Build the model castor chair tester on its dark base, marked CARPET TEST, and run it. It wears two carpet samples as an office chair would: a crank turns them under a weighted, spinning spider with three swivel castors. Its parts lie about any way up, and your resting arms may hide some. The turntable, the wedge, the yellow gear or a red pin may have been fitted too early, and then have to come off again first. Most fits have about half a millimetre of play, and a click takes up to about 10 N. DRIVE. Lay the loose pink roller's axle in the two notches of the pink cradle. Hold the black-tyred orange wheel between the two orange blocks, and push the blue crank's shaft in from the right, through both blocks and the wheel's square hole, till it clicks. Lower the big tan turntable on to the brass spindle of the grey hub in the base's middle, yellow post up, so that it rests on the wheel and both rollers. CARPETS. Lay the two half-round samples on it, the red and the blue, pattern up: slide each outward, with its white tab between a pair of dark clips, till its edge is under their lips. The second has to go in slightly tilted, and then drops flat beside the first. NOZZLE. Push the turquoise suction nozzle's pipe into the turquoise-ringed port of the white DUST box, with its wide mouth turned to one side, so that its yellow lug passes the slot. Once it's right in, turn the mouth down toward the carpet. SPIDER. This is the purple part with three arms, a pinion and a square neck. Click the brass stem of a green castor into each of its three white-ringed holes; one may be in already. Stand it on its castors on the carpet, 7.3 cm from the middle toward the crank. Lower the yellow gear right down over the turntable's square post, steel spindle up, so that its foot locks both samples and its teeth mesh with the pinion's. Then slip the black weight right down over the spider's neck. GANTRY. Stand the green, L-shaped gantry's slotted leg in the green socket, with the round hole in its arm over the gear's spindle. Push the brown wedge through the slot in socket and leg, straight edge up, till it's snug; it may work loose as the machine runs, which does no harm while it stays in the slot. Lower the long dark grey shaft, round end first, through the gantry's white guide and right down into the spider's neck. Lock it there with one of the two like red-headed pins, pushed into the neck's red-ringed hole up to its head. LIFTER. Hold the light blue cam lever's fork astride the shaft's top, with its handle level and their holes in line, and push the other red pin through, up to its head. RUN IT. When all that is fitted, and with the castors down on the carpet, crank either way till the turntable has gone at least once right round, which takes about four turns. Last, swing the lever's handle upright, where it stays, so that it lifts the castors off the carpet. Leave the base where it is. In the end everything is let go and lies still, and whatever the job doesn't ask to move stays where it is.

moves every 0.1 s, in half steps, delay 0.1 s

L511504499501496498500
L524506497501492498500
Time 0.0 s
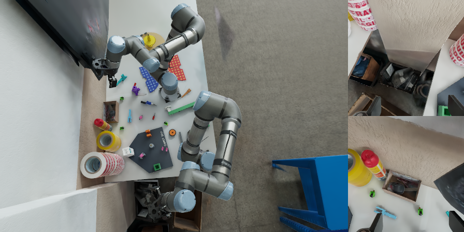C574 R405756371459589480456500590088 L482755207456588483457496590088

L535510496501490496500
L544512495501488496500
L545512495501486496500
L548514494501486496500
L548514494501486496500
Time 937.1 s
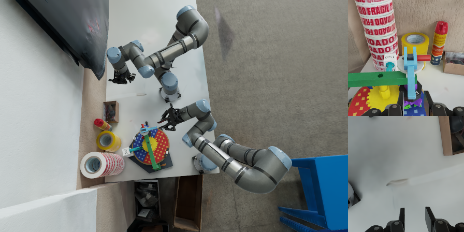C574 R426792390500600500400500509031 L482781312420555477472501596030

L473520492
L475518492
L478516491
L483512493
L485512493
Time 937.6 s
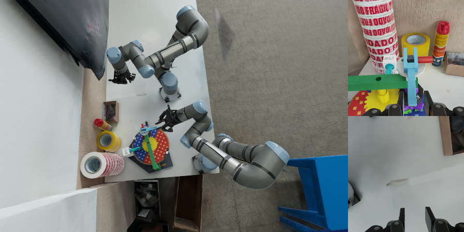C574 R426792390500600500400500509031 L478784311420554476472501596030

L485510493
L485510495
L485510495
L487510496
L487510496
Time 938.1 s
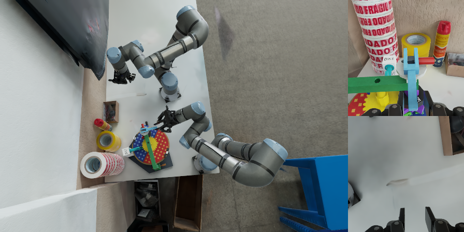C574 R426792390500600500400500509031 L476785310420554476472501596030

L489510494
L489508494
L491508495
L491506495
L492506498
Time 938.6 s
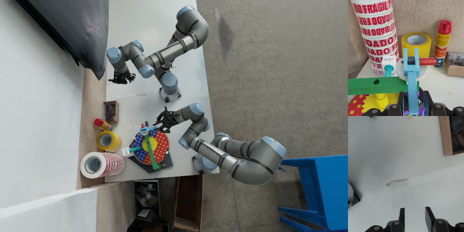C574 R426792390500600500400500509031 L474786309420554476472501596030

L492506498
L494506498
L494506498
L493506496
L493506496
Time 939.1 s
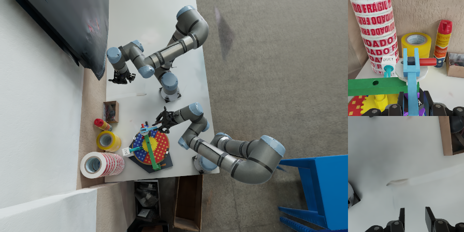C574 R426792390500600500400500509031 L473787309420554476472501596030

L493506496
L493506496
L492506498
L494504498
L496504499
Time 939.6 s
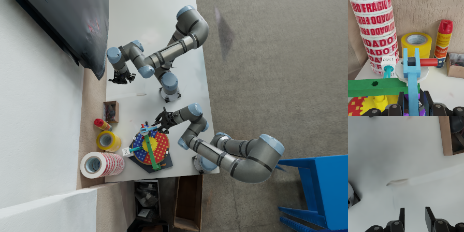C574 R426792390500600500400500509031 L472788309420554476472501596030

hold
L499502497500502500470
L499502497500502500470
L499500497500502500470
hold
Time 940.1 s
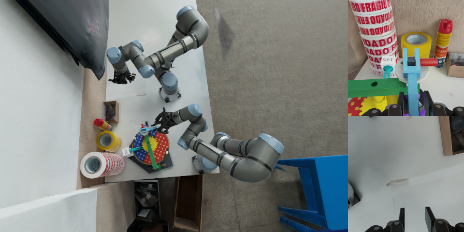C574 R426792390500600500400500509031 L472788309420554476473501596026

L500498500500500500479
L500498500500500500486
L500500500500500500486
L500500500500500500486
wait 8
L502494501504498487490
L504486501510498474490
L504478501514498461490
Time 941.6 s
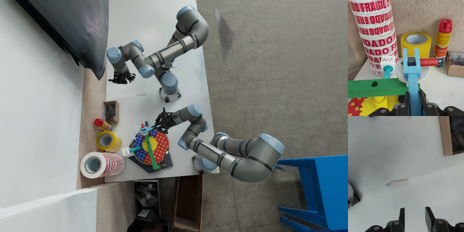C574 R426792390500600500400500509031 L472788308420556477473502596014

L506474502517498451490
L504470501520498443490
L504468499519498439490
L504466499520498437490
L503464499520498437490
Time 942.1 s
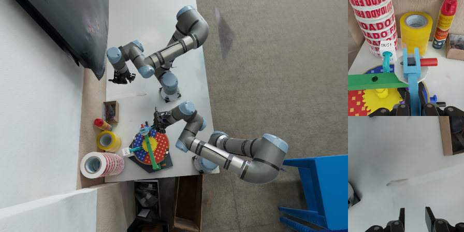C574 R426792390500600500400500509031 L472785309437576482472501596014

L501462498522500438490
L499462497522500438490
L497462497522500438490
L495462496522500438490
L490462497520500437490
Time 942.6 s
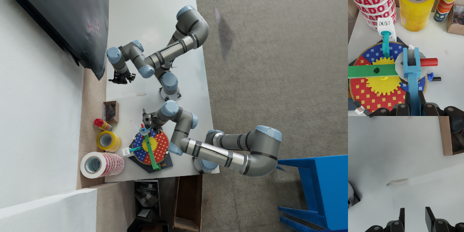C574 R426792390500600500400500509031 L471779308465593490472500596014

L489464496520500437490
L487464496520500437490
L485466495520500437490
L483468495522498438490
L481470494522498438490
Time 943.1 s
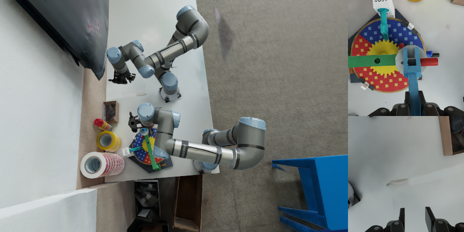C574 R426792390500600500400500509031 L470774308498600500472499596014

L479472493522498438490
L477474493520500437490
L479478493518500443490
L481484494516500450490
L483486495513500458490
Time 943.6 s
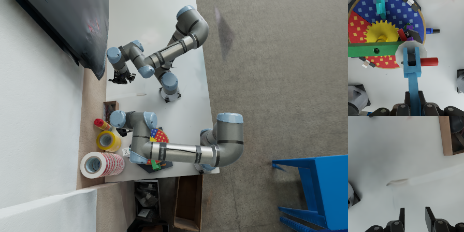C574 R426792390500600500400500509031 L466770307529595510471499596014

L485490495511500464490
L487492496510500469490
L487494496510500474490
L489496496510500476490
L489496496509500478490
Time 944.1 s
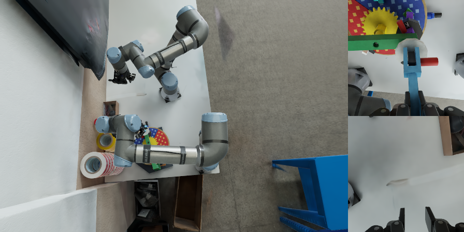C574 R426792390500600500400500509031 L464769306547587516471498596014

L490496497507500479490
L490498497506500481490
L492498498505500485490
L494498498505498485490
L494498498504498487490
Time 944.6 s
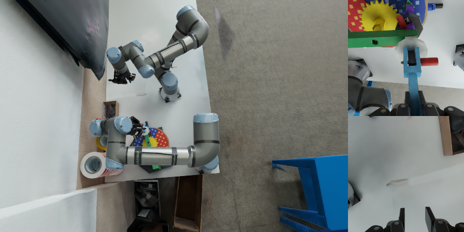C574 R426792390500600500400500509031 L463768306555581519471498596014

L494498498504500487490
L492498498505500485490
L492500498505500485490
L492500498505500485490
L492500498505500485490
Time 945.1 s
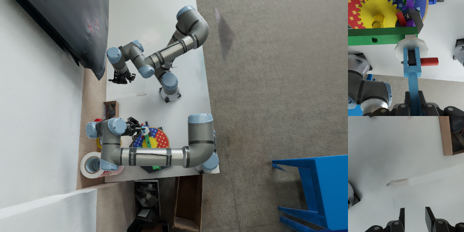C574 R426792390500600500400500509031 L462768305561576521470498595014

L492500498505500485490
L494500498504500487490
L496500499503500490490
L498500499502500494490
hold
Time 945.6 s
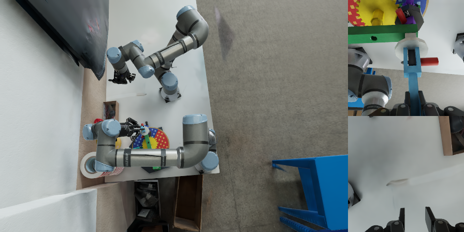C574 R426792390500600500400500509031 L461768305566572522470498595014

hold
hold
hold
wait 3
L498500499500500500514
L498500499500500500514
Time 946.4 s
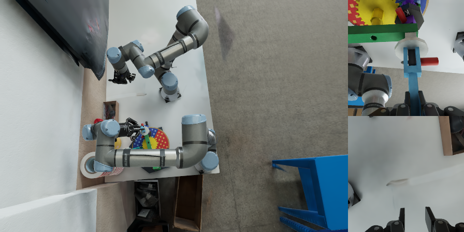C574 R426792390500600500400500509031 L461768305567571522470498595014

L498500499500500500514
L500500500500500500514
L500500500500500500514
hold
hold
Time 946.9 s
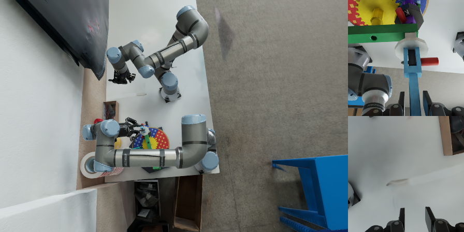C574 R426792390500600500400500509031 L461768305567571522470498595027

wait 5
L490490497
L481480494
L458454487
L437434480
L445442483
L459458485
L476476490
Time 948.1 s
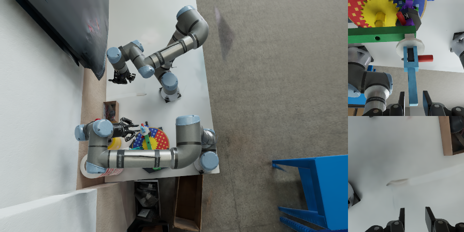C574 R426792390500600500400500509031 L455761303567571522470498595027

L487488494
L494494498
hold
hold
hold
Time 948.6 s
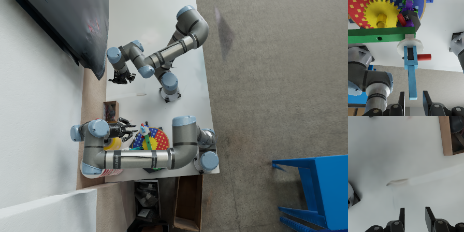C574 R426792390500600500400500509031 L452759302567571522470498595027

hold
hold
hold
hold
hold
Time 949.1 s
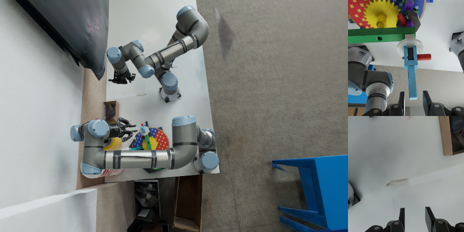C574 R426792390500600500400500509031 L452759302567571522470498595027

hold
hold
hold
hold
hold
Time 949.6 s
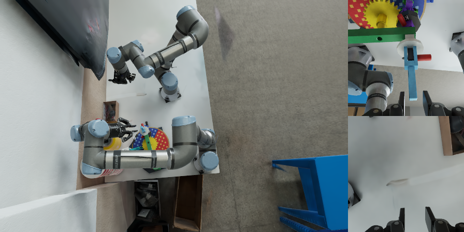C574 R426792390500600500400500509031 L452759302567571522470498595027

hold
hold
hold
hold
hold
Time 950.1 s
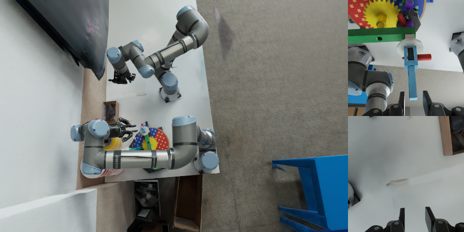C574 R426792390500600500400500509031 L452759302567571522470498595027

done
